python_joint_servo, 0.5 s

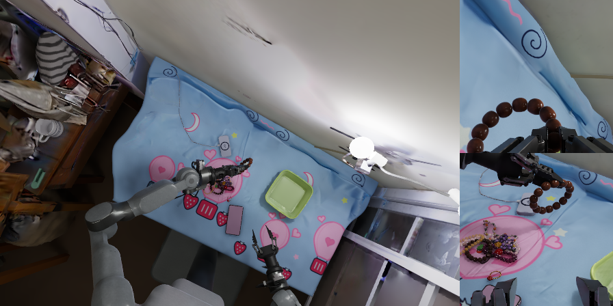R joints -18 9 -77 124 50 12 18, 340 -132 160, 62 58 -53, 69 -73 0, 60. L joints 30 -50 31 -79 -115 15 2, 567 33 128, 59 -70 -40, 4 -47 88, 13. Camera 492 89 1480, 7 3 -100, 43 -90 0
right.servo_j([-0.319, 0.161, -1.339, 2.160, 0.874, 0.215, 0.321])
right.gripper.move(0.060)
left.servo_j([0.524, -0.874, 0.539, -1.370, -1.999, 0.264, 0.033])
left.gripper.move(0.013)

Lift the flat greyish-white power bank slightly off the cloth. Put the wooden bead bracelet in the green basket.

right.servo_j([-0.347, 0.104, -1.359, 2.182, 0.848, 0.256, 0.328])
left.servo_j([0.523, -0.874, 0.530, -1.394, -2.001, 0.268, 0.015])
left.gripper.move(0.000)
